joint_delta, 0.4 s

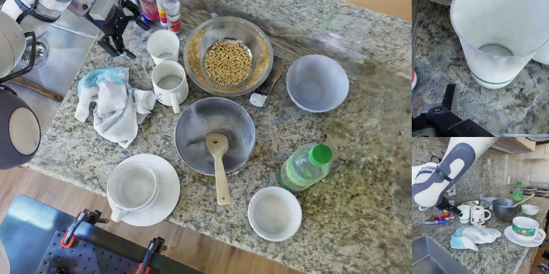R joints 31 55 -13 -71 -31 104 -56, 686 108 250, 0 -71 -71, -100 -1 0, 89. Camera 256 -247 1145, 26 10 -96, 36 -93 0

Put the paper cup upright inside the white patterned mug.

R486506498489494522501500
